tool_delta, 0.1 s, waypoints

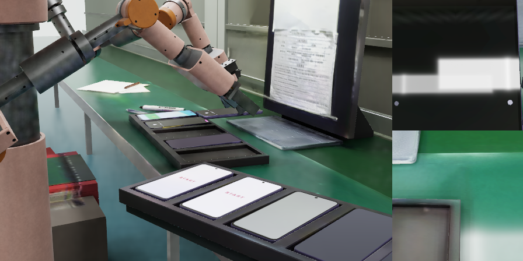R 93 198 1024, 73 63 27, 35 0 -94, 78. L 98 257 1312, 46 87 17, 35 -1 -94, 75. Camera 330, 0 24 97, 100 0 0

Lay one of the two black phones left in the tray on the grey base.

R508460499500495499500 L532490516499501503482
